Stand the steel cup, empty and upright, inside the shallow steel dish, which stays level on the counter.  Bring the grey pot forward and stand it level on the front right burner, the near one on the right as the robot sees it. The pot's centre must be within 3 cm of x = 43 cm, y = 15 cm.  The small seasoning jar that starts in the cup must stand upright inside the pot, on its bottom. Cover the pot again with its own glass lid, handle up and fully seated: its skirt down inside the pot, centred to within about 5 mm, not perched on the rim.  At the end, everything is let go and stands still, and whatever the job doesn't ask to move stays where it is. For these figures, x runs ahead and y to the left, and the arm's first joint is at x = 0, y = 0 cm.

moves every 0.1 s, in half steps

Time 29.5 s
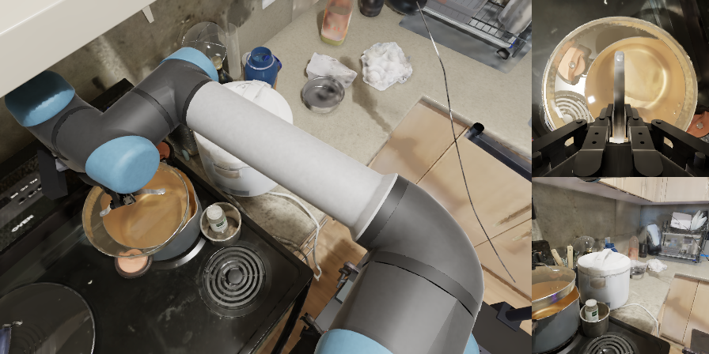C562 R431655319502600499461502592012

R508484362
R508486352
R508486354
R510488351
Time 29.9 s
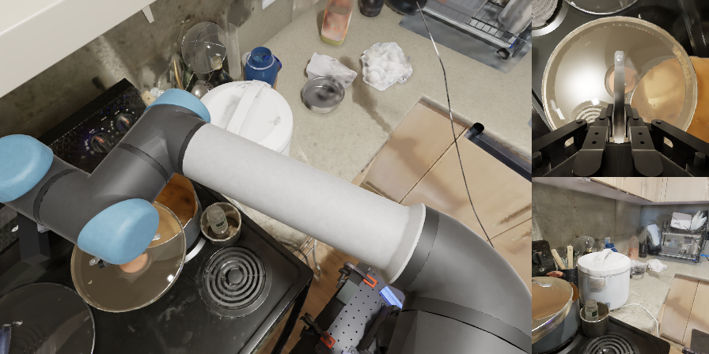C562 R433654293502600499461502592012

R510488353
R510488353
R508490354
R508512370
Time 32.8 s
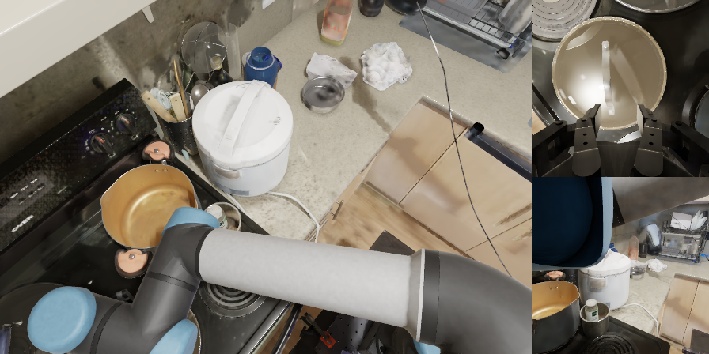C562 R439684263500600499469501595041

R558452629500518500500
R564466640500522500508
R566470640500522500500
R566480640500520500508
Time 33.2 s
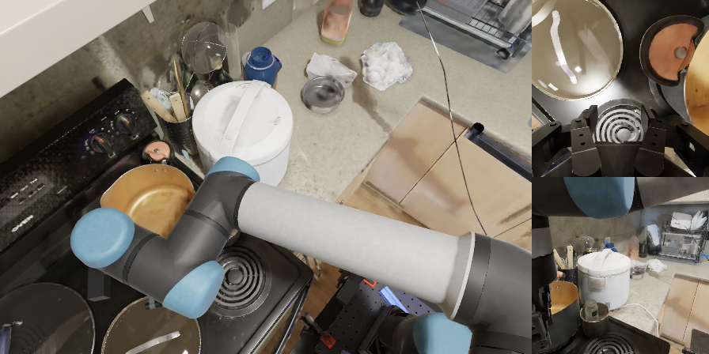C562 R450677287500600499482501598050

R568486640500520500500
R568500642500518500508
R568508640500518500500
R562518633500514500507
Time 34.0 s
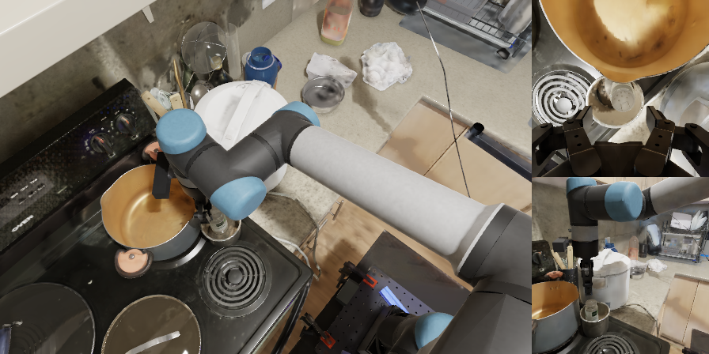C562 R469680328500600500498500600061

R508506511
R502504500
R502504500
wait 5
R500512500
R500524500
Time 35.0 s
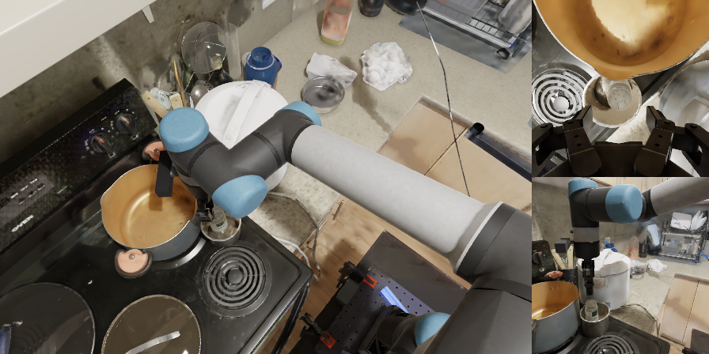C562 R469682328500600499498501600061

R500552500
R500572498
R500574498
R500562498
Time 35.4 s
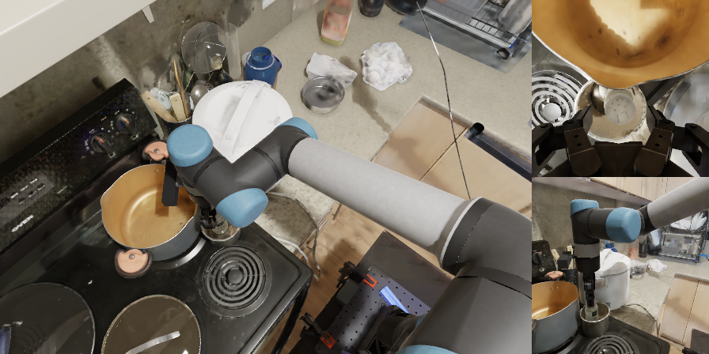C562 R469693328500600499497501600061

R500542498
R500534498
R500516498
R498508498
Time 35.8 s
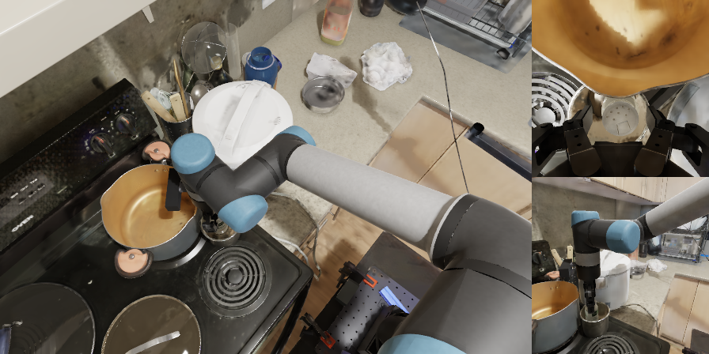C562 R469698328500600499497501600061

hold
hold
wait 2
R500498500500502500460
R500498500500502500460
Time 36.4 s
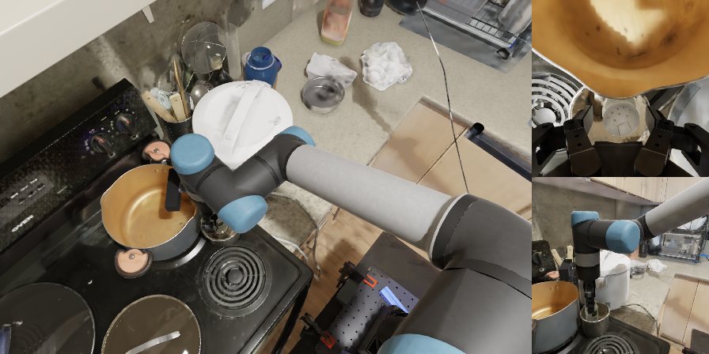C562 R469698328500600499498501600052

R500498500500500500460
R500498500500500500460
R500484500500500500460
R502472502500500500460
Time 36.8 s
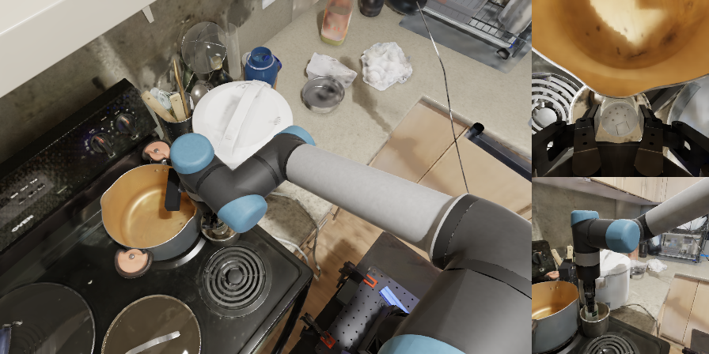C562 R469697328500600499498501600042

R504432501500500500460
R508404500
R512368500
R516358501
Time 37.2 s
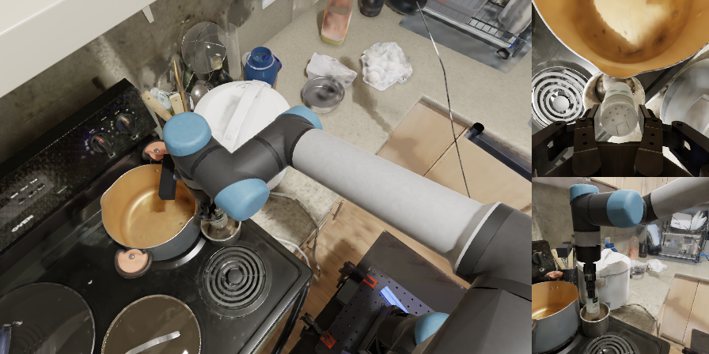C562 R471680327501600499498501600042

R515354501
R511360502
R480394502
R452422503
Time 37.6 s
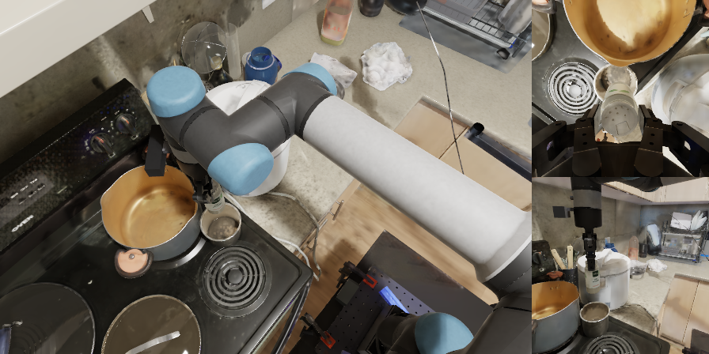C562 R470658328500600499498501600042

R405464504
R379482505
R358504505
R358508505
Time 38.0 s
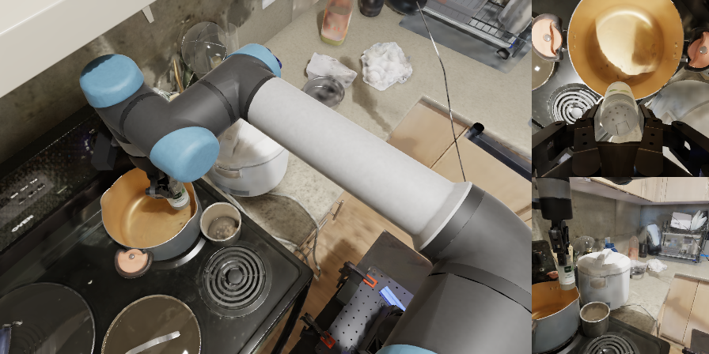C562 R452655328500600499498501600042

R381542505
R403568504
R445610502
R470628502
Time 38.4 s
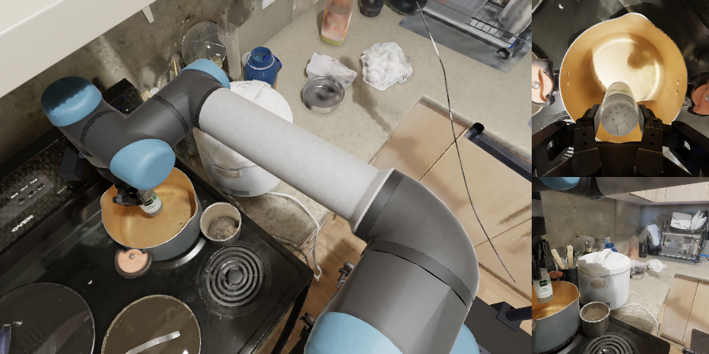C562 R433669329500600499498501600042

R494638499
R498632498
R500600498
R500576500
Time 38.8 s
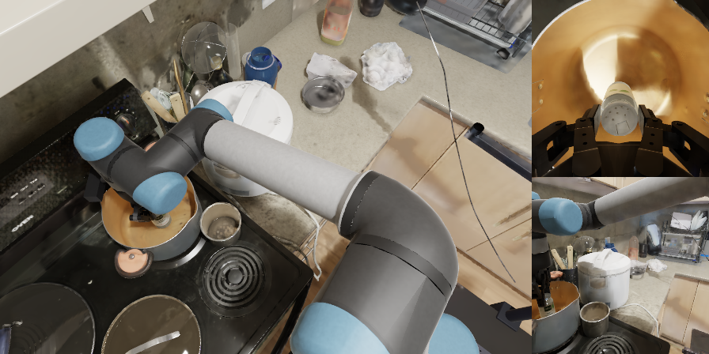C562 R432688329500600499498501600042

R500544500
R502534500
R502516500
R502510500
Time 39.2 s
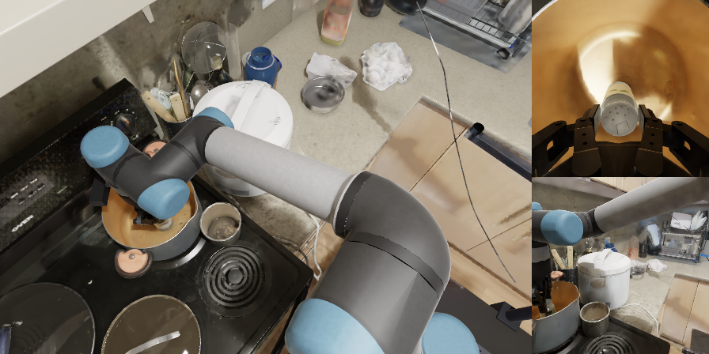C562 R432694329500600499498501600042

R502504500
R502504500
hold
hold
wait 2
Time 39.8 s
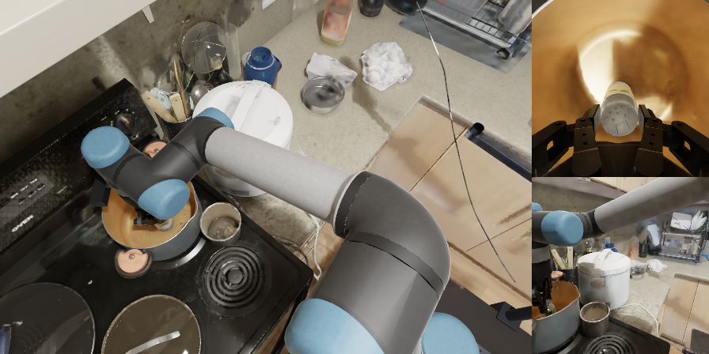C562 R433695329500600499498501600042

R500500500500500500518
R500500500500500500518
R500486500500496500518
R500470500500494500512
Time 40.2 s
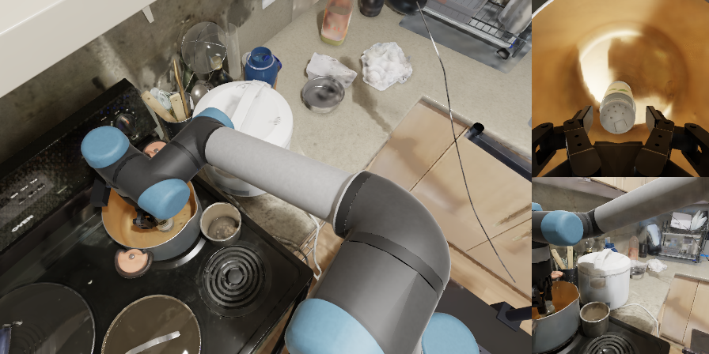C562 R433694329500600499497501600060

R506432499500482500500
R510402498500472502500
R547406489500458502495
R578430481500454502495
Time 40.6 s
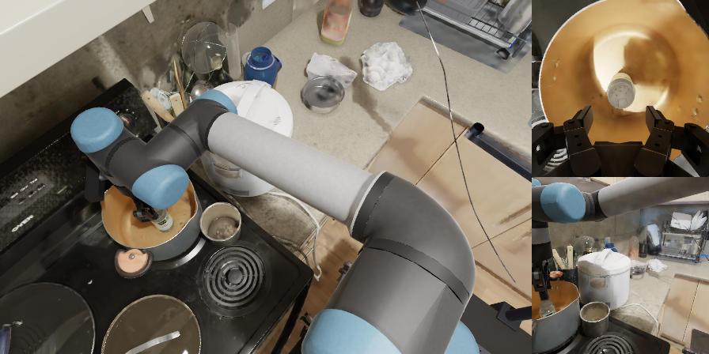C562 R435682328500600499482501598060

R619464471500444502489
R632478466502436502493
R646496464502432502487
R646500464502434502493
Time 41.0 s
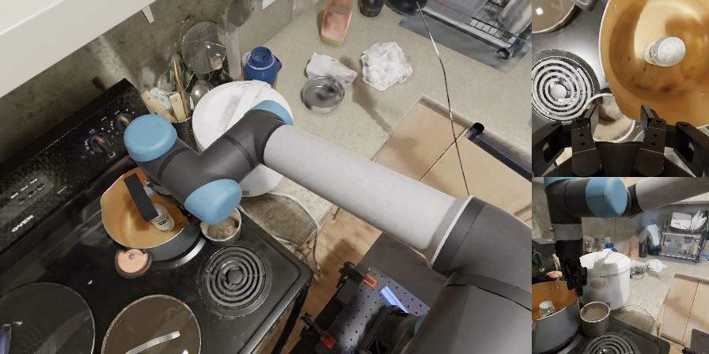C562 R461679322501600499443501582045

R632522468500444500487
R618538469500454500494
R580538481500472500492
R555526487500482502500
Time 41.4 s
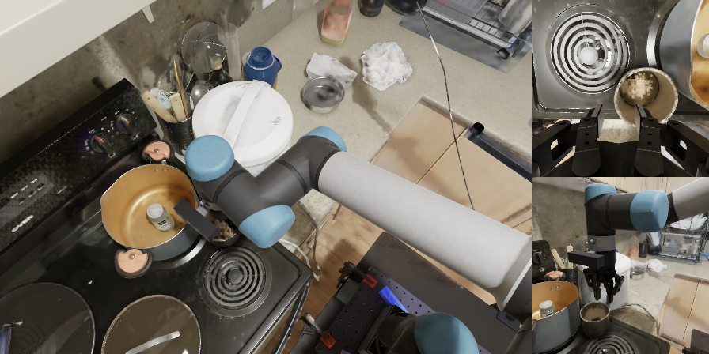C562 R479685317501600499424502565036

R522508496502494502500
R509502496
R500496500
hold
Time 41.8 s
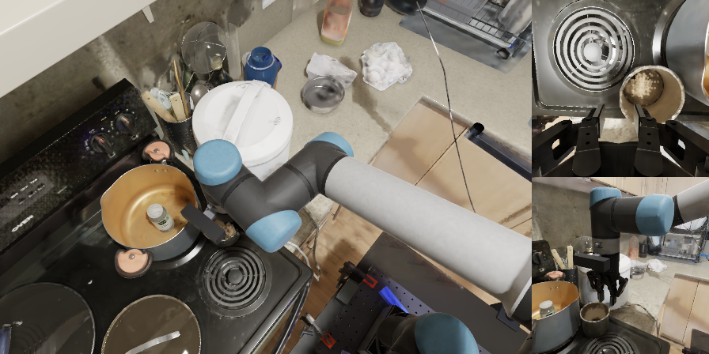C562 R482686316501600499422501563034

hold
R500496500
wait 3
R500510500
R500524500
R500556502
R500578502
R502582502
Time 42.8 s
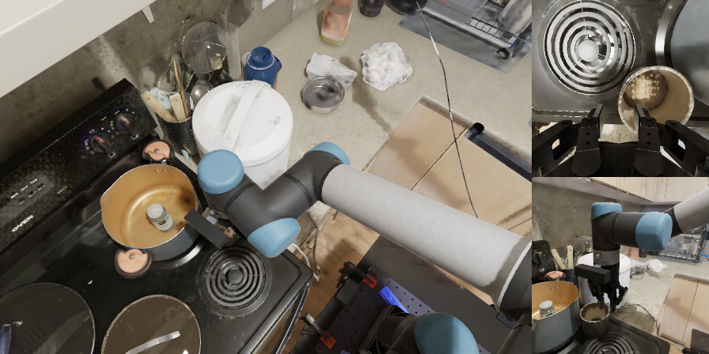C562 R482694317500600500422500563034

R502568502
R502548502
R502538500
R502522500
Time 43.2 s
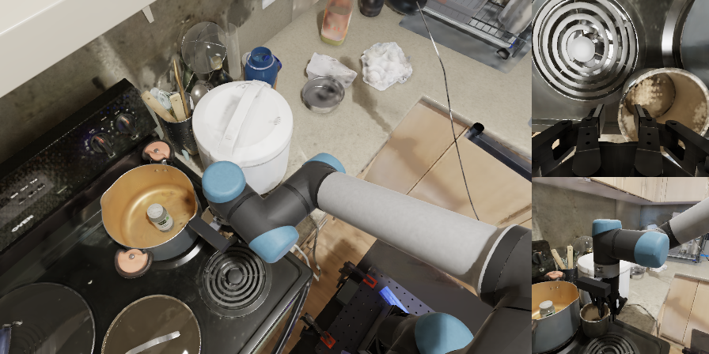C562 R482703317500600500422500563034

R502512500
R500504502
R500504500
hold
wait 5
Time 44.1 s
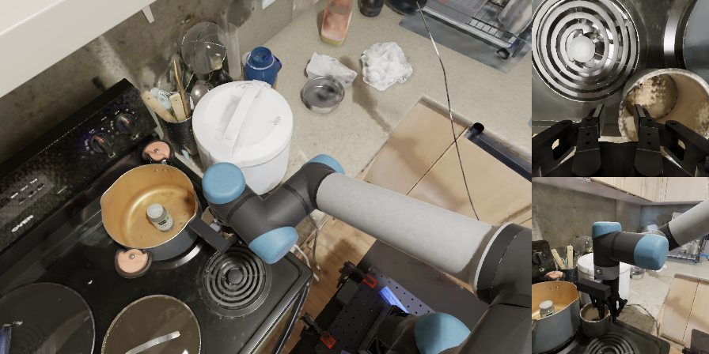C562 R482705317500600500422500563034

R500500502500500500466
R500498502500500500466
R500498500500500500467
R500498500500500500483
